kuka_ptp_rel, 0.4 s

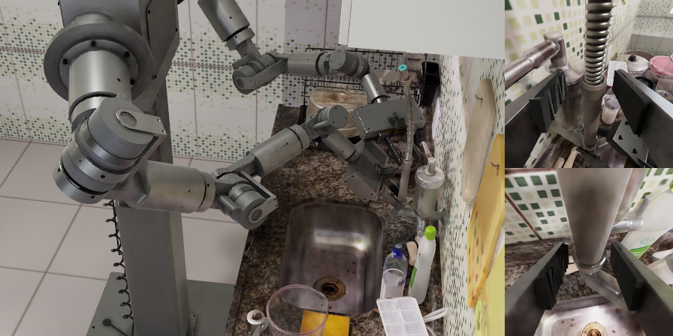R joints 141 -106 -114 -41 -38 70 59, 683 -38 215, 75 -14 -64, -18 -98 1, 37. L joints 47 98 -69 -65 -38 48 34, 686 -34 349, 40 -86 -31, -91 -42 0, 41. Torso joints 357. Base. Camera 496 -1475 1447, -10 77 -63, 99 13 0

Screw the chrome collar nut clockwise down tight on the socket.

R: PTP_REL {A1 -6.09, A2 0.83, A3 -1.91, A4 -12.98, A5 -0.75, A6 2.83, A7 -4.95}
R: GRIP(35.4)
L: PTP_REL {A1 2.01, A2 -1.87, A3 -0.44, A4 -6.65, A5 0.60, A6 3.94, A7 -2.14}
L: GRIP(40.0)
